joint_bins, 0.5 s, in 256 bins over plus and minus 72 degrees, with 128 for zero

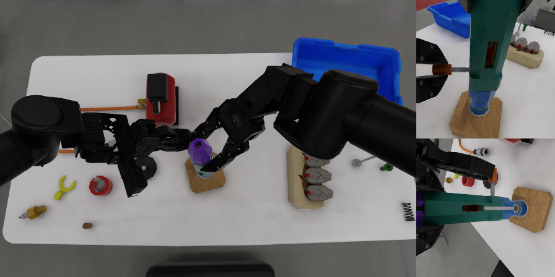R joints -95 -33 105 -83 132 -3 -65, 428 20 250, -37 58 -72, -85 -53 1, 46. L joints 89 139 60 -76 -6 -35 -10, 491 51 150, 14 -74 -66, -37 58 -73, 15. Camera 302 -1 849, 27 1 -96, 0 -100 -1

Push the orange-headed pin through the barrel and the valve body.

128 128 128 128 128 128 128 86 128 129 128 129 129 127 127 75
